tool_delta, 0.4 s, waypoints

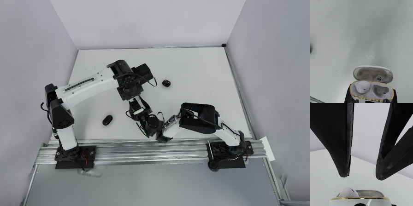R -111 720 421, -45 -12 89, 88 -23 41, 54. L -124 668 429, -8 94 32, 88 -8 46, 24. Camera 876, -1 87 49, 100 2 0

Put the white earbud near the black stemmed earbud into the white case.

R500502503501501501489 L502488437485503536499
